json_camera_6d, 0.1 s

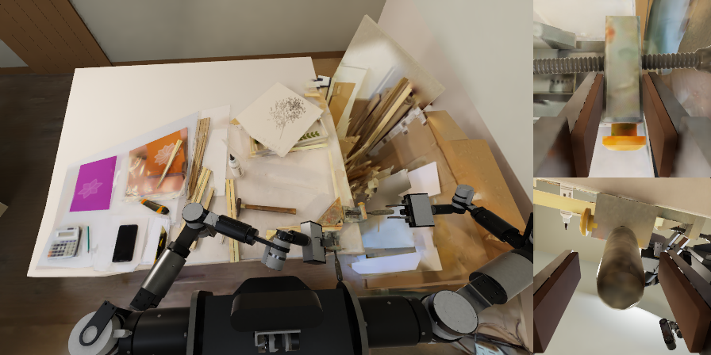R 534 148 1044, -100 5 1, 4 97 -26, 41. L 250 280 963, 66 34 67, 1 89 -46, 19. Camera 1038, -2 -46 -89
{"right": {"position": [0.534, 0.148, 1.044], "rotation": [0.021, 0.257, 0.966, 0.042, 0.965, -0.258], "gripper": 0.041}, "left": {"position": [0.250, 0.280, 0.963], "rotation": [0.749, -0.312, -0.585, 0.013, 0.889, -0.458], "gripper": 0.019}}

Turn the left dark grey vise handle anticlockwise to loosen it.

{"right": {"position": [0.538, 0.148, 1.044], "rotation": [0.021, 0.259, 0.966, 0.042, 0.965, -0.259], "gripper": 0.042}, "left": {"position": [0.251, 0.280, 0.962], "rotation": [0.749, -0.313, -0.585, 0.013, 0.889, -0.458], "gripper": 0.007}}
